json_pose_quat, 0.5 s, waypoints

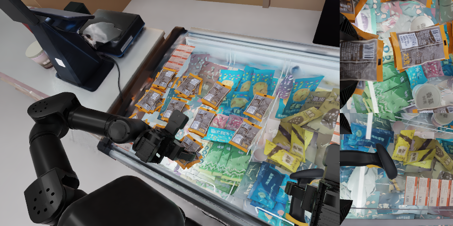R 332 -265 115, 34 3 -94, 10 -99 0, 94. L 317 146 26, 33 -8 -94, -22 -98 0, 66. Camera 145 -164 820, 30 47 -83, 48 -82 -30
{"right": {"position": [0.332, -0.265, 0.115], "rotation": [0.008, -0.984, -0.050, -0.172], "gripper": 0.094}, "left": {"position": [0.317, 0.146, 0.026], "rotation": [0.021, 0.979, -0.108, 0.172], "gripper": 0.066}}

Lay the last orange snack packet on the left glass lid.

{"right": {"rotation": [0.008, -0.984, -0.050, -0.171]}, "left": {"position": [0.325, 0.073, 0.054], "rotation": [0.020, 0.979, -0.108, 0.173], "gripper": 0.059}}
